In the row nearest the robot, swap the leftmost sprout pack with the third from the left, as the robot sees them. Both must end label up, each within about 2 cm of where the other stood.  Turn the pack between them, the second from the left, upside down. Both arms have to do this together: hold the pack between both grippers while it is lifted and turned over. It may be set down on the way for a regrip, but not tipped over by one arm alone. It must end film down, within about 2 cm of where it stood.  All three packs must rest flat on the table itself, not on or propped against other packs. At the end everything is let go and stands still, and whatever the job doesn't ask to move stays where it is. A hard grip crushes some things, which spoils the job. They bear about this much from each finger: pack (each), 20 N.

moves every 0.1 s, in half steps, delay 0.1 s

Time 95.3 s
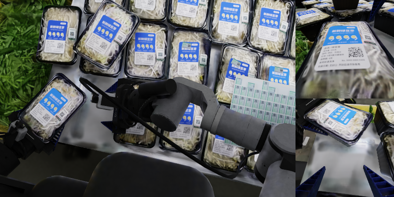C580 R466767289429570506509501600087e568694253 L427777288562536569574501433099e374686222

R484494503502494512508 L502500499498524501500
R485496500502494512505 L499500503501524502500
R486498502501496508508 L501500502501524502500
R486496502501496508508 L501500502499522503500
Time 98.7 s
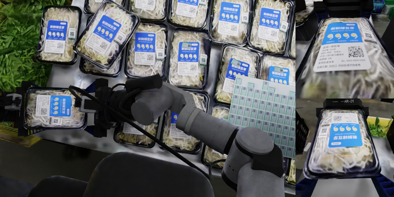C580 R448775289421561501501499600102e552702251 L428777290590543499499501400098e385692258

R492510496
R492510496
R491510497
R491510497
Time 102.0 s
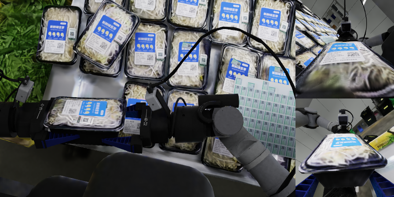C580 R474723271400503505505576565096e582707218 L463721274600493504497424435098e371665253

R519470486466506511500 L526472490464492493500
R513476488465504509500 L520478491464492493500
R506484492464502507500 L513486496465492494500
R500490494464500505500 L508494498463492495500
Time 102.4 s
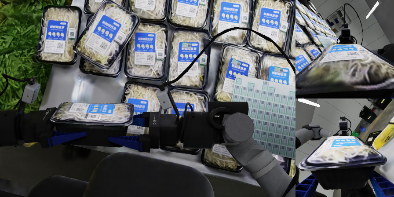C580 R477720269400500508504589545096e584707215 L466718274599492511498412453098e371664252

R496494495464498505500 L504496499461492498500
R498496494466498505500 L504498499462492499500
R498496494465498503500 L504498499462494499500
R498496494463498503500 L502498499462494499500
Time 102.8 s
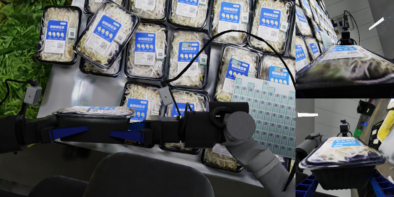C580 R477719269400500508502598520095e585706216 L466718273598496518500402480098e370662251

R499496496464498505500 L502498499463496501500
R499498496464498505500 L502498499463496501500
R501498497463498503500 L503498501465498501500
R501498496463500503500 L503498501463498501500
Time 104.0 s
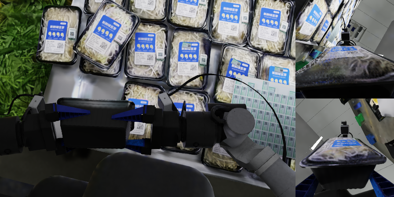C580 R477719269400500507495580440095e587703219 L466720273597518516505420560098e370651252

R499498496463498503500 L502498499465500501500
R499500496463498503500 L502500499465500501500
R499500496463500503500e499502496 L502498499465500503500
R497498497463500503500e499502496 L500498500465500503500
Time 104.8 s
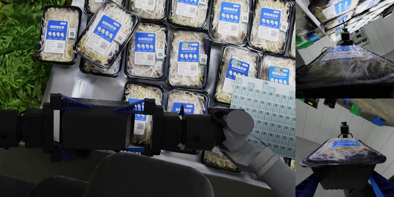C580 R477719269400500507493537407095e589702219 L466721271596527504507464593098e371646254

R497498497463498503500 L502498499463500503500
R497496499463498503500 L502496499465500501500
R497496497463500503500 L502496499465500501500
R499498496463500503500 L501498497465500501500
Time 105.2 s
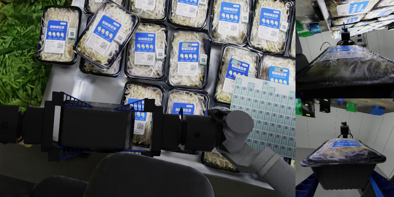C580 R477720269400500507493509401095e590700220 L466721271595530496507491599098e371646254

R499496498480500502500 L502496499481500500500
R499496498 L503496501
R497496499 L501496502
R497498497
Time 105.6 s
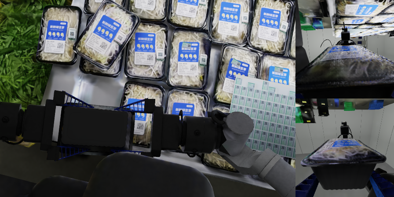C580 R477719269400500507493501400095e591700220 L466721271595529493507500600098e372647255

R497498497
R499498498
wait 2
R499498498499500503514
R499498498499500503508
R499500498500500500506
hold
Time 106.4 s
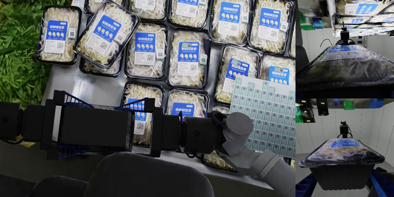C580 R477719269400500507493500400102e591700220 L466721271595529493507499600098e372647255

hold
hold
R513498500
R523494499
R517494501
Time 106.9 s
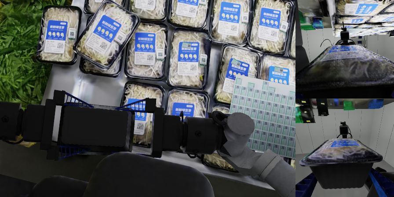C580 R480719269400500507493500400102e591699220 L466720271595529493507499600098e372647255

R517494501
R525492498
R530490501
R529490499
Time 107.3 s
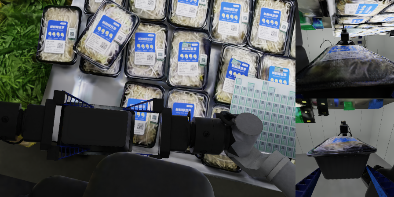C580 R484718268400500507493500400102e594697218 L466720271595529493507499600098e372647255

R529490499
R529490499
R519492500
R519494500 L500502500
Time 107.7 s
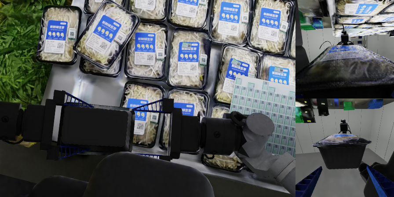C580 R489717268400500507493500400102e596694216 L466720271595529493507499600098e372647255

R525494498 L498504501500496500500
R530494501e505498484 L496506501
R530494501e505498484 L495506497498496501500
R530494501 L495504497498494501500
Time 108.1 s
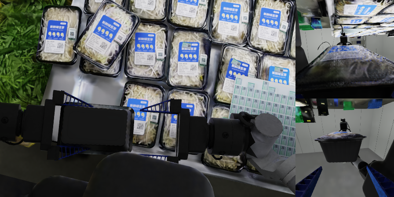C580 R494715267400500507493500400102e598693214 L466721271596529496505499600098e371647255

R530494501 L495506497498494501500
R530494501 L497506497500496500500
R520496502 L497504499
R521498500 L497504497498496501500
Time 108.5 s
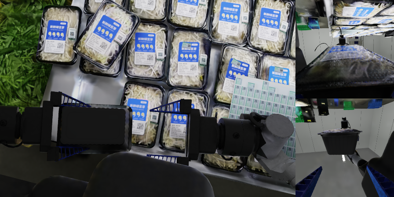C580 R499714267400500507493500400102e600691212 L465722271596529499501499600098e371646254

R527496498 L497504497498494501500
R531498499e503500482 L495506497500494500500
R529498497e501502483 L495506497500494500500
R529496497 L495506497
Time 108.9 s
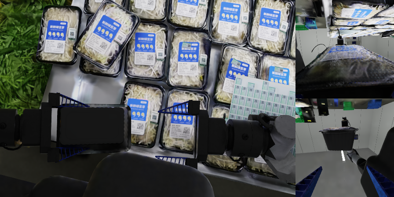C580 R505714266400500507493500400102e601689209 L464723272596529503497499600098e371646253

R530496497 L497504497498496501500
R521498500 L497504497
R521498500 L494506495500494500500
R526496496 L491508499500490500500
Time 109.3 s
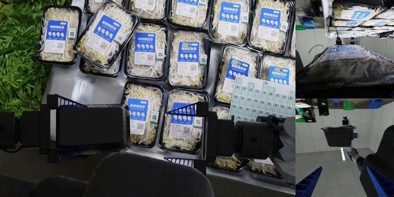C580 R509713265400500507493500400102e602688207 L463723272595529506494498600098e371646253

R530498497e500500485 L491510497497488499500
R530498497e500502485 L492508496497488499500
R529496499 L492508496497490499500
R529496497 L492508496498490501500
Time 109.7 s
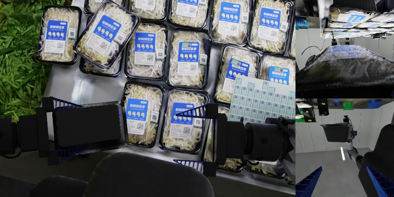C580 R515713264400500507493500400102e602687205 L461725272595529514485499599098e370647252

R521498500 L494506495500492500500
R521498500 L496506495500492500500
R527496498 L493508498499490498500
R530498497e499502490 L492508496497490499500
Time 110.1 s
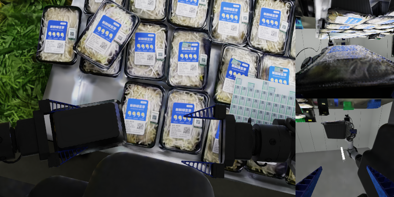C580 R520712263400500507493500400102e603686204 L460726272593529521478499598098e370648251

R530498497e498504488 L492510496498490501500
R529496497 L492508496500490500500
R529498497 L492508496499490498500
R521498500 L496506495497492499500
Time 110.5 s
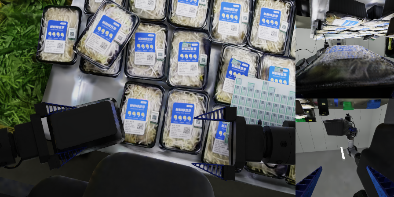C580 R526712262400500507493500400102e603685202 L458728272591529528471499596098e369650250

R509498501 L491512497498486501500
L484518497500476500500
L486518494497478499500
Re494512495 L486518494497478497500
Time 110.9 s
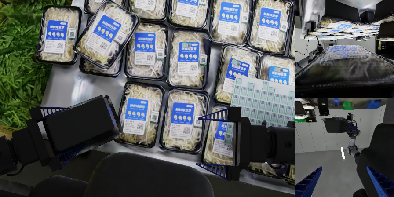C580 R527712262400500507493500400102e603685202 L455731272587530540458499591098e369653248

Re494512495 L483518499499474498500
L486520496498480501500
L489520497498480501500
L488522502499474498500
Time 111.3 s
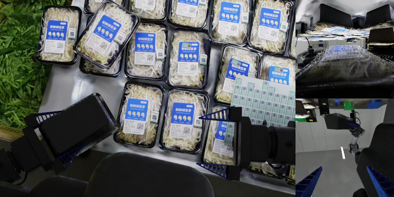C580 R527712262400500508492500400102e603686201 L452735273579529554444499583098e368659245

L491518499499478498500
L494520500500480500500
L493524504500476500500
L497522503499480498500
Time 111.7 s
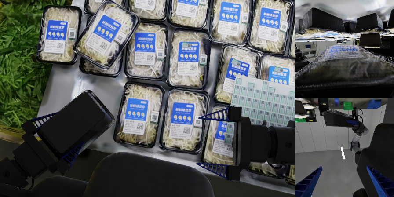C580 R527712262400500507493500400102e603686201 L450740274568529567430499571098e368668241

L500522506499480498500
L501524510500478500500e506544467
L503524510500478500500e509546462
L503524510500480500500
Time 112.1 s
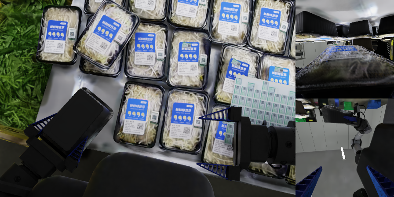C580 R527712262400500507493500400102e603686201 L450745276557529577420499560098e370677236

L507524510500482500500
L510524512500482500500
Re495510497 L510520512501484497500
Re495510497 L510520512501484497500
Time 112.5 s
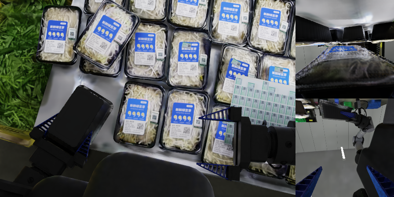C580 R527712262400500507493500400102e603686201 L452749279546529584413500548098e373686231

L508522512500484500500
L510522512500484500500
L511522513500484500500e527538460
L509516508500490500500e518524463
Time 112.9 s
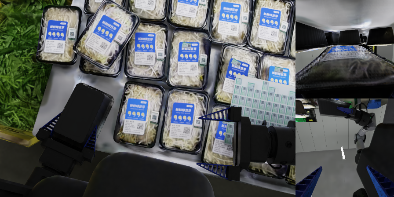C580 R527712262400500507493500400102e602687201 L453754282536529588407500538098e378694227

L504516507501490502500
L509520510503488501500
L512522513502488499500
L510522512500488500500
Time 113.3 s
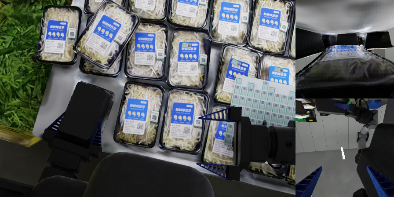C580 R527712262400500507493500400103e602687201 L455758284528530591405500530098e383700221

L510516512500490500500e527524473
L511514509e524518476
L507516508502496499500
L509516508
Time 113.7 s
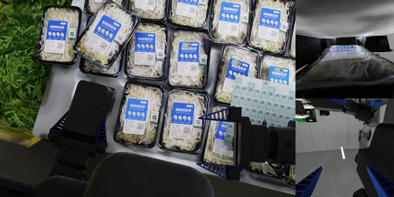C580 R527712262400500507493500400103e602687200 L456762286523530593403500524098e388704218

L513512507
L511510507
L510510505500498500500
L505506503e511506488
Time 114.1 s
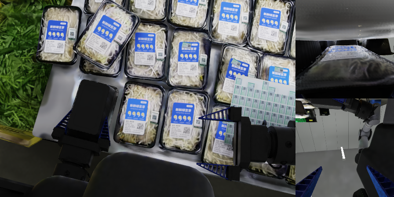C580 R527712262400500507493500400103e602687200 L458765287522530593403500523098e390706218

L507504502
L505506503
L508508504
L508506504
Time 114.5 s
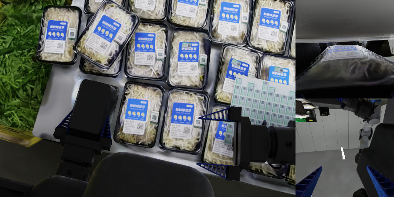C580 R527712262400500507493500400103e602687200 L458766288522530593403500523098e392707217

L508506504
L508506504
L508508504
L507506502
